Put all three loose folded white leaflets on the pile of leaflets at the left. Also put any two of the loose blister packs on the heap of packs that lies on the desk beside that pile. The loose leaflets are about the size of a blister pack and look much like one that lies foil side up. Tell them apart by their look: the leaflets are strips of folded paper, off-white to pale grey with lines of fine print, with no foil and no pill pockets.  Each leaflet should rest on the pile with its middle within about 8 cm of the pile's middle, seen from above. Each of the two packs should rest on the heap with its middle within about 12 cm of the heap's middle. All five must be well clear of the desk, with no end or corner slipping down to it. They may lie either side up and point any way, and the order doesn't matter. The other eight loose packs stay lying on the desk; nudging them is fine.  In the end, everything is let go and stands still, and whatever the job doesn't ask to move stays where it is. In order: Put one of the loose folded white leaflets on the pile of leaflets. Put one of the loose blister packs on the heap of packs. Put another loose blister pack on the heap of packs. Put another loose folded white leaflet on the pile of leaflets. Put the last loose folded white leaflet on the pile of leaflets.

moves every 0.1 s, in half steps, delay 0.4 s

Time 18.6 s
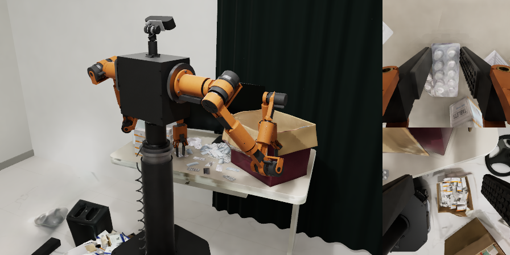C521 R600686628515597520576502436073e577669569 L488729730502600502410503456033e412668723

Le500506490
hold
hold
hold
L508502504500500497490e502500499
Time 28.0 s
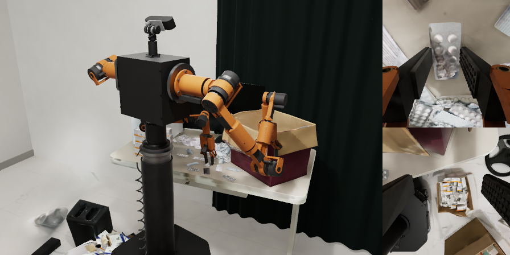C521 R600686628515597520576502436073e577669569 L531734713511598518416500554033e444661704

L495464551507516489490e462508526
L497492515
hold
hold
hold
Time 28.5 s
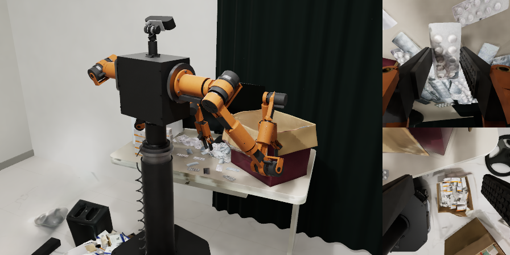C521 R600686628515597520576502436073e577669569 L530718731528594521431504572033e434662717

L512504511e506498501
L539510538502502496490e518488500
L566518565504504492490e531480500
L580522579504504492490e544472500
L578524579504504492490e550468498
L564520562504504492490e542472497
L538512536e526482497
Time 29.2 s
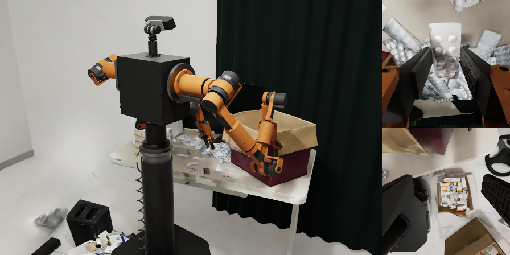C521 R600686628515597520576502436073e577669569 L535720737531593522432505573033e435661717

L516504513e512492498
L504500505
hold
hold
hold
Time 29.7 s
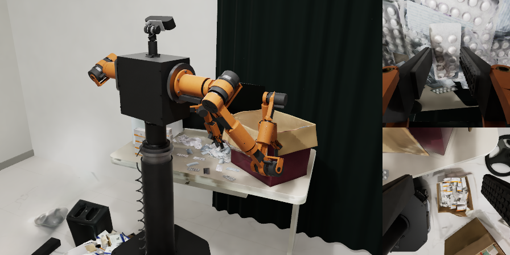C521 R600686628515597520576502436073e577669569 L550726751536590523435507575033e444655717

hold
L500502500
L500504500
L500504500
L500504500e493492524
L500506500e493490529
L500504503
L500504500
L500506500
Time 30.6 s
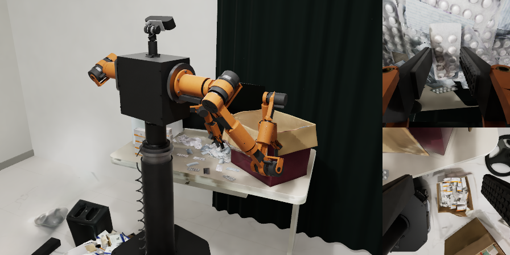C521 R600686628515597520576502436073e577669569 L551726751537590523435507576033e444655717

L500506500e496494514
L500506500e496494517
L500504503
L500504500
L500504500
